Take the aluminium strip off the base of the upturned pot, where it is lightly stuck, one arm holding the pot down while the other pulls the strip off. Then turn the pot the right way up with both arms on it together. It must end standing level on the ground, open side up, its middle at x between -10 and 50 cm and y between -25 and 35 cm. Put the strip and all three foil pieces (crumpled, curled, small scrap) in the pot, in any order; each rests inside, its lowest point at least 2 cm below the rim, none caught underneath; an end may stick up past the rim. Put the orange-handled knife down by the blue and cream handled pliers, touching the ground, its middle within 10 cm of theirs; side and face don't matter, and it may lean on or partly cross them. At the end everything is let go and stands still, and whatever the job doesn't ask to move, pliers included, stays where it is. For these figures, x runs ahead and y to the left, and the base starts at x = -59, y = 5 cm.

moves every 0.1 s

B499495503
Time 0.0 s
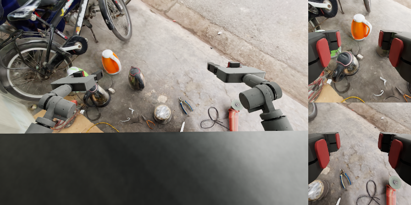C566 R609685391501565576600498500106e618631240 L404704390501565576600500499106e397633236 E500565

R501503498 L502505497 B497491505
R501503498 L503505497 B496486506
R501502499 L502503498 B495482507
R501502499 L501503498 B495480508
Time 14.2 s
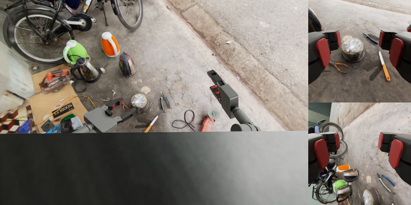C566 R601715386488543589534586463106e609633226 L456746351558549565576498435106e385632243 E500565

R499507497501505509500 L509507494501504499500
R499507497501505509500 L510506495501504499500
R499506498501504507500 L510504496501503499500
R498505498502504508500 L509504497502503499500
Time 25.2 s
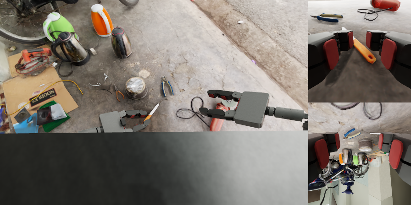C566 R581696341429557540450499413106e673578255 L491731327585538536538505407055e397623266 E500565

L499505500500501500518
L500505500
L500503500
L500503500500500499519
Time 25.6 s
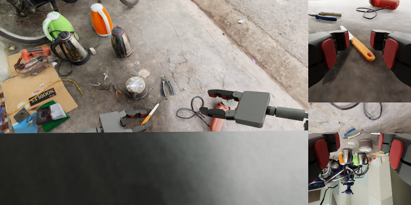C566 R581694341429557540450499413106e673577254 L491731327585538536537505407062e397623266 E500565

L500503500
L500504500500500500506
L500503500500500500512
R499498500 L500503500
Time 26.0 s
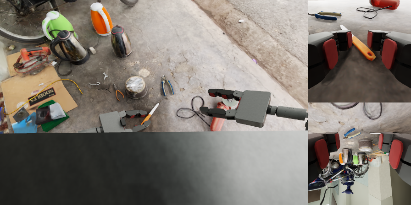C566 R579694337428557540451499413106e672577251 L489732323585538536538504407056e396624261 E500565

L500503500500500500510
L499503500500500500507
L499503500
L500503500501500499516
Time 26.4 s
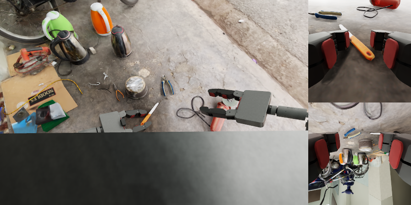C566 R579694337428557540451499413106e672577251 L489732323585538537538505408062e396624261 E500565

L500504500
L500504500500500500506
L500504500500500501506
L500500500
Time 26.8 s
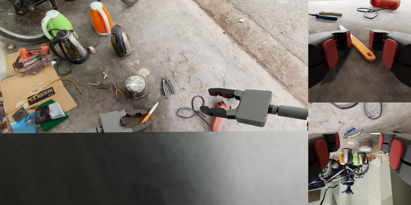C566 R578696339429557541450499414106e671580251 L488734326586537536537505407060e394628265 E500565

hold
hold
L500502500500500500510
L500502500
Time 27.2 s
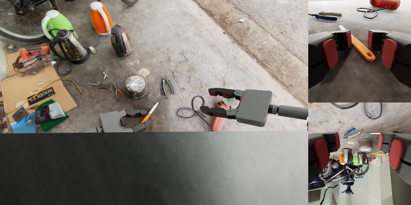C566 R578696339429557541450499414106e671579251 L488734326586537536537505407059e394628265 E500565

L499503499500500500507
L499503500
L499502501
hold
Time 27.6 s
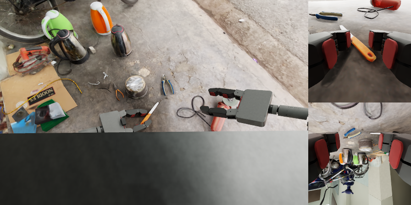C566 R578696339429557541450499414106e671579251 L488734327586537536537505407058e394628265 E500565

L499502499
hold
hold
L500502500500500500507
